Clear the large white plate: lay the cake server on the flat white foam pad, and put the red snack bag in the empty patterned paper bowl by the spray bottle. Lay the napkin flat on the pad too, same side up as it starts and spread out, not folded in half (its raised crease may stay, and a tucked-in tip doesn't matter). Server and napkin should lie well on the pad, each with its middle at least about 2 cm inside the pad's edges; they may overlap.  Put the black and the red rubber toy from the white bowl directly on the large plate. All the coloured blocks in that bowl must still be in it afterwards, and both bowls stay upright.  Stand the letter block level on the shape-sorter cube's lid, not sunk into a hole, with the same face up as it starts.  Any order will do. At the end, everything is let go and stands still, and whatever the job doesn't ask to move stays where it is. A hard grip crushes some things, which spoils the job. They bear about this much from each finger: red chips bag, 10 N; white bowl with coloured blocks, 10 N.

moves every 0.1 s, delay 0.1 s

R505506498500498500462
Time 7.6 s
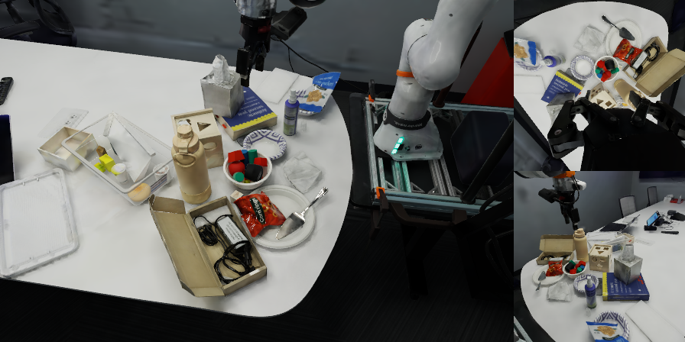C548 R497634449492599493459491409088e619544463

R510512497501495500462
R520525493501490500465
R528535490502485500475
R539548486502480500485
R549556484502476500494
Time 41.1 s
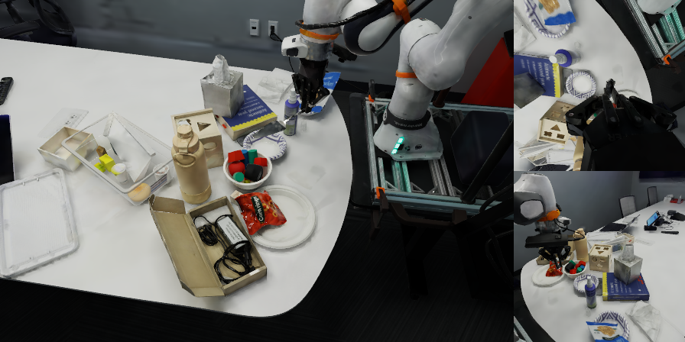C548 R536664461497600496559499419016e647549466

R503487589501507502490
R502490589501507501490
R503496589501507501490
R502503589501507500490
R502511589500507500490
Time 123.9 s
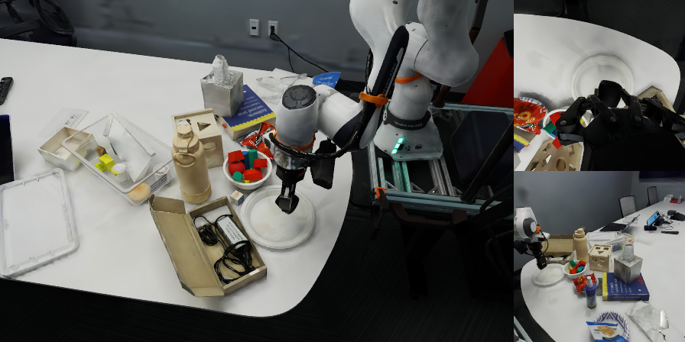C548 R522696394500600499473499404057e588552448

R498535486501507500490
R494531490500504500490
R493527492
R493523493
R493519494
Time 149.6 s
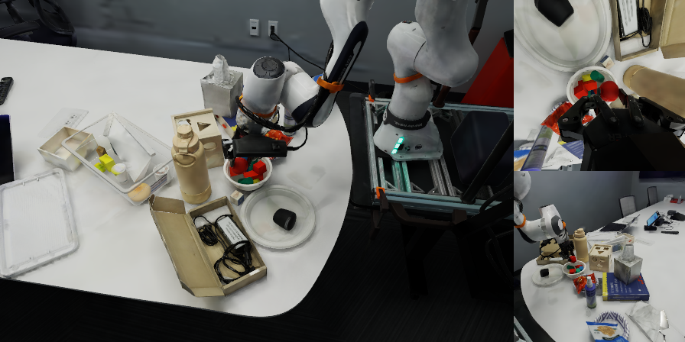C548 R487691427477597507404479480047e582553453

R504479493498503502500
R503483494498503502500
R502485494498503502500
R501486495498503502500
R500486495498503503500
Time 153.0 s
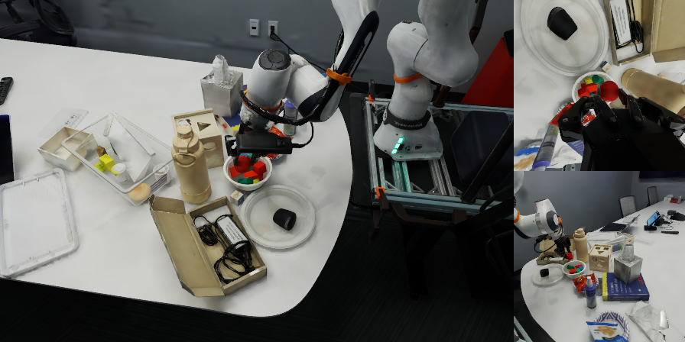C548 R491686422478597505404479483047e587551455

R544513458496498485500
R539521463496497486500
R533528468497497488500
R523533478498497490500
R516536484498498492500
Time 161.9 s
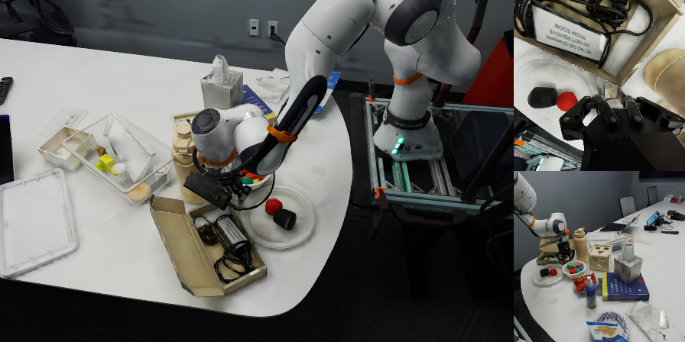C548 R484712412514598516420501561040e565575432

R497508502
R496506501
R495505500
R494504500
R494504500500498502460
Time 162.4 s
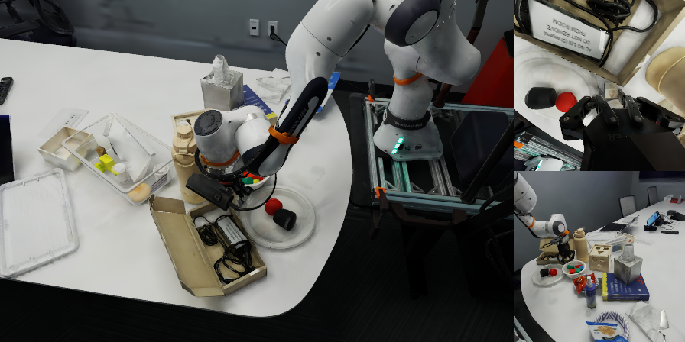C548 R485713413514598516420501560040e565575431

R495504501500499501460
R497503501501499501463
R498502501501499501472
R498502501500500500472
R499502501500500500472
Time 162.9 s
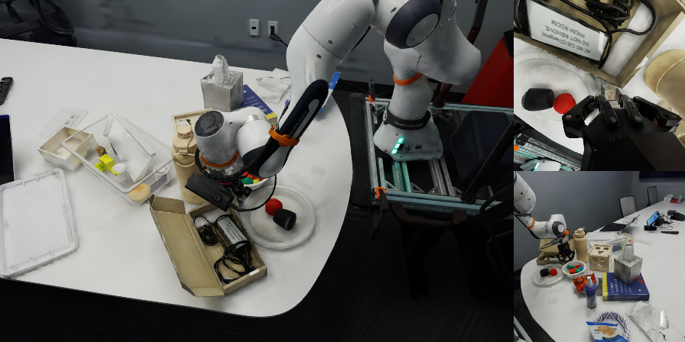C548 R484713413512598517419500559029e565575430

R499502501
R499502501
R499502500
R499502500
R498497499
R498492497
R497483495
R497473492
R498461491
R501450492e519479504
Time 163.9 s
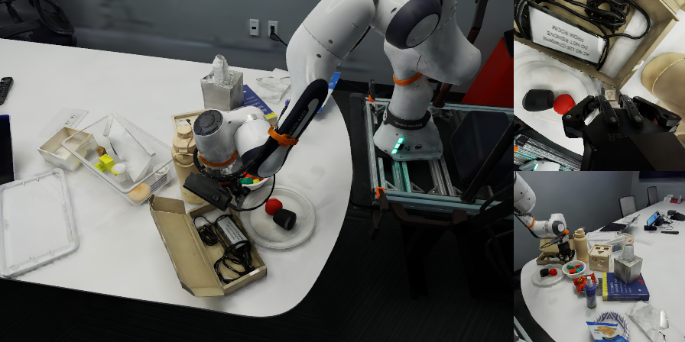C548 R482712412511598516419499559029e566575430

R505446493e521476506
R507447494
R509455494
R509462496
R509469499
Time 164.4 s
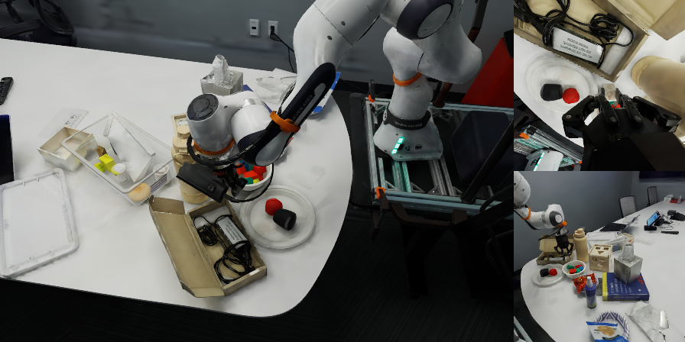C548 R481699409510598516419498559029e570571431

R509474500
R509479501
R508482501
R508484501
R508484501
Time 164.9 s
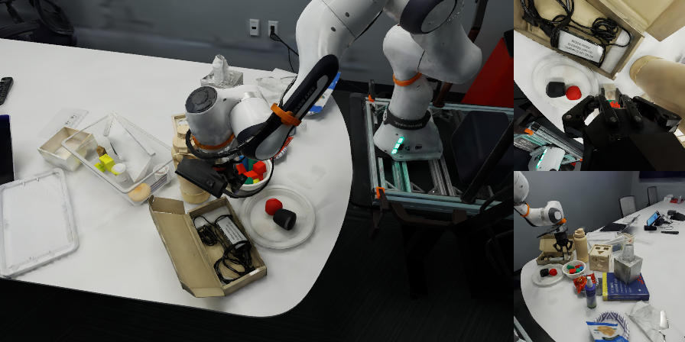C548 R481695409510598516419499559029e571569432

R508484501
R508484501
R506486501
R504489501
R503495502
R502500502
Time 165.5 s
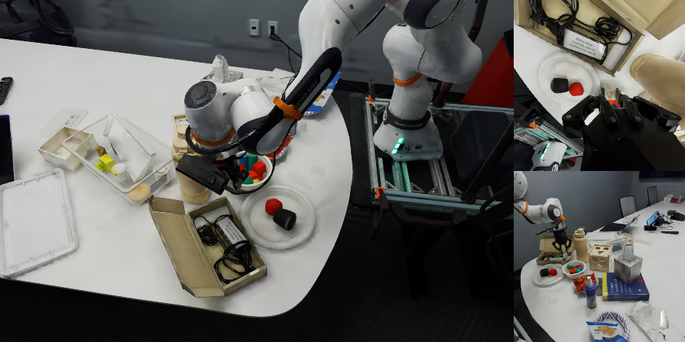C548 R482691409512598516419500559029e572567433

R502503501
R502504501
R501503500
R500502500
R499502500
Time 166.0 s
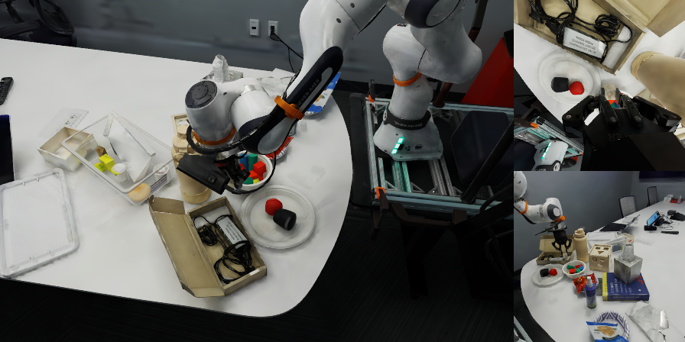C548 R483691409513598517420500559029e573567433

R498501500
R498501499
R498501499
R498501499
R498501499
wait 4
R501498505500497500490
R502494509500493500490
R503487520500486500490
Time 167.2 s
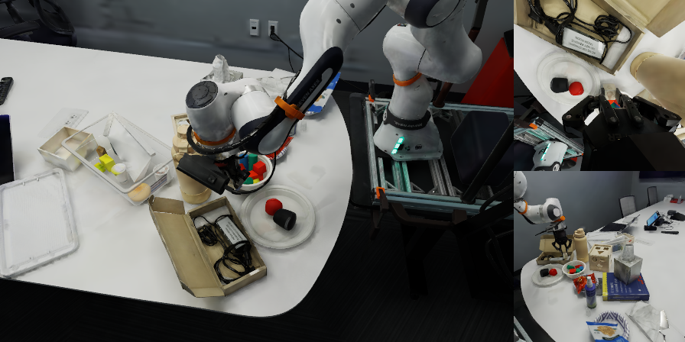C548 R483691409512598517419499559029e573566434

R506480528499480500490
R508470540499473499490
R510464549498468499490
R508460554498464498490
R507460557497462498490
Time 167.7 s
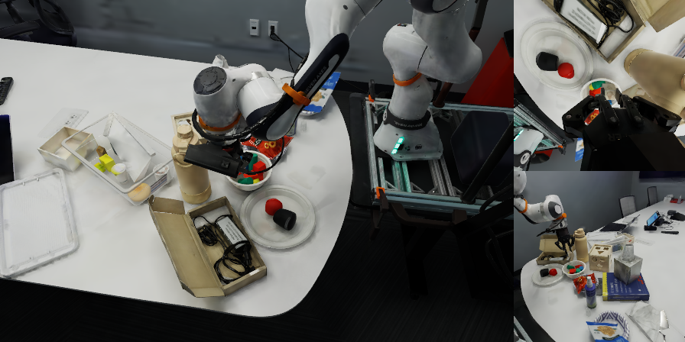C548 R482685421505597522406497535029e577561439

R501462557497461498490
R496465556497461499490
R488470553498461499490
R482474550499462499490
R476480544499464499490
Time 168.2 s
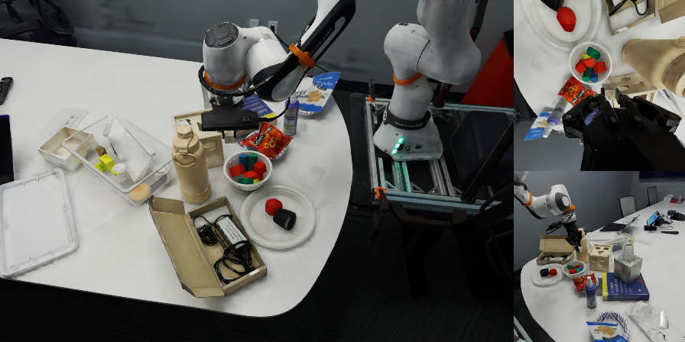C548 R479673441496598521401498489029e583553452

R472485539499467499490
R471493532500470499490
R470498527500473499490
R472509520500479499490
R473519516500483498490
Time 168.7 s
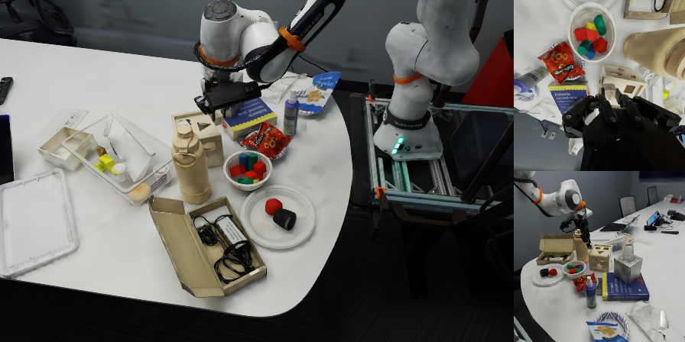C548 R470669455488598518412498453029e583552456

R478526510500488498490
R482529506500492498490
R486526502499495499490
R488522501499497499490
R490516501
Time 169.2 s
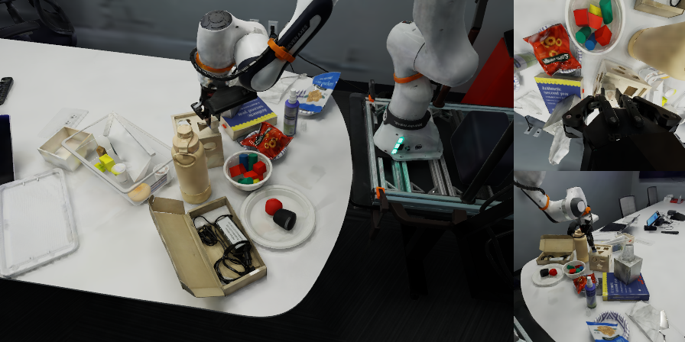C548 R466677459486597518418499443029e577555455

R491512501
R491507501
R492504501
R492502501
R492502500
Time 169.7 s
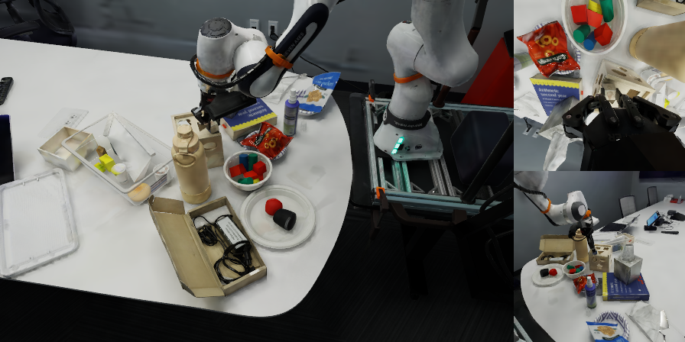C548 R465680459486597518418499443029e575557453

R492502500
R492502500
R493502501
R496502501
hold
hold
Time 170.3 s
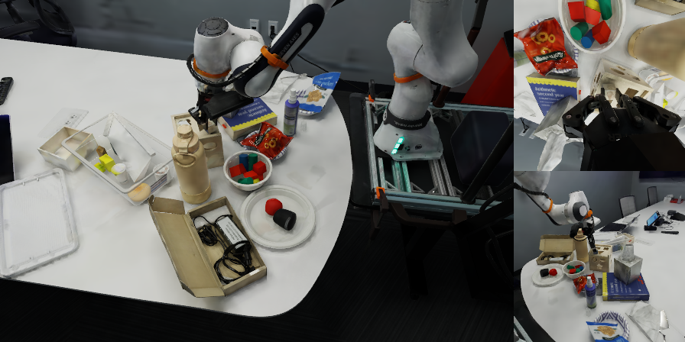C548 R463681459486598516419498442029e574558453

R502500500
R503500500
R503500500
R503500500
R503500500
R502500500
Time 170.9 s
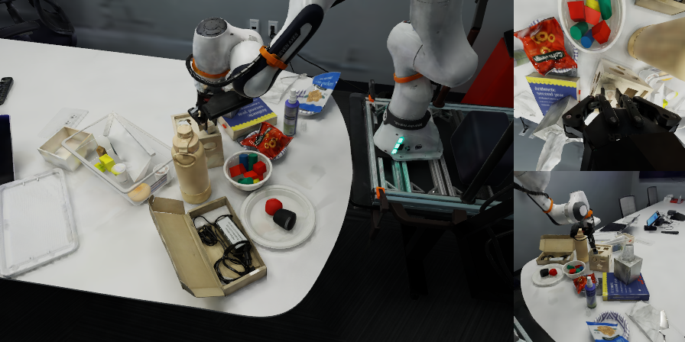C548 R463681459486598517419499442029e573558453

hold
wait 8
R501500500500500500516
R501500500500500500516
R501500500500500500516
R500499500500500500508
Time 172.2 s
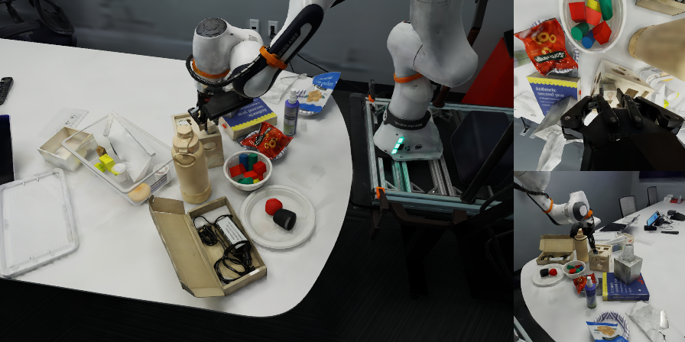C548 R463681459487598517419499442041e573558453

hold
R499498500
R499498500
R499498500
R499498500
R499498500
R499498500
R500491499
R501484498
R503468495499500500540
R505454494499500499540
